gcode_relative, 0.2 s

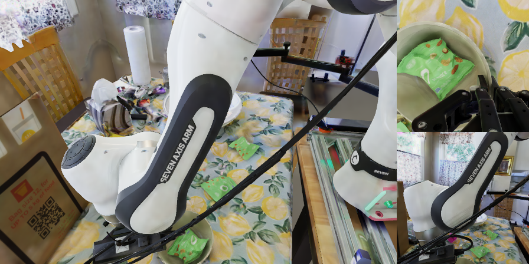R 512 188 52, -25 -6 -97, 93 25 -26, 8. Camera 369 456 664, 11 -75 -66, -99 -14 0

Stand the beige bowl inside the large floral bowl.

G91 G1 X-0.6 Y-1.5 Z30.7 A0.0 B0.0 C0.0 S0.0
